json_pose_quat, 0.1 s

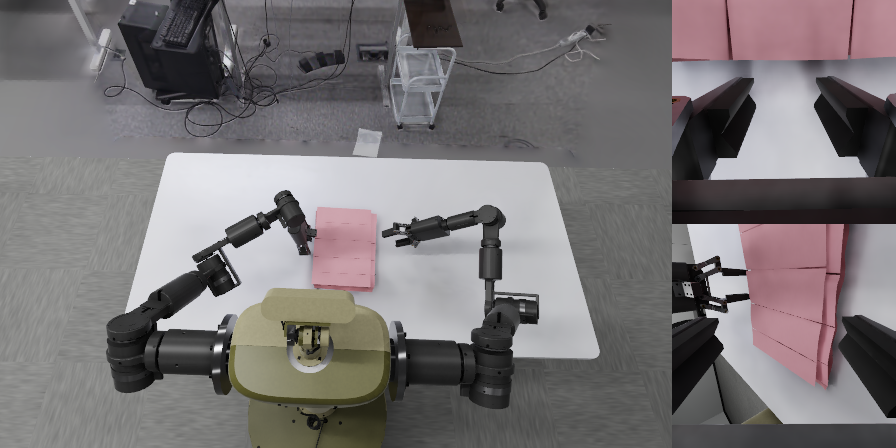R 457 -229 132, 1 78 -62, 0 -62 -78, 76. L 468 60 26, 0 -17 -99, -100 1 0, 41. Camera -142 -41 1379, 46 0 -89, 4 -100 2
{"right": {"position": [0.457, -0.229, 0.132], "rotation": [0.435, -0.900, 0.004, -0.005], "gripper": 0.076}, "left": {"position": [0.468, 0.060, 0.026], "rotation": [0.060, 0.701, -0.708, 0.061], "gripper": 0.041}}

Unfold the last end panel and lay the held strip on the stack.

{"right": {"rotation": [0.436, -0.900, 0.005, -0.004], "gripper": 0.078}, "left": {"position": [0.468, 0.065, 0.037], "rotation": [0.060, 0.702, -0.708, 0.057], "gripper": 0.078}}
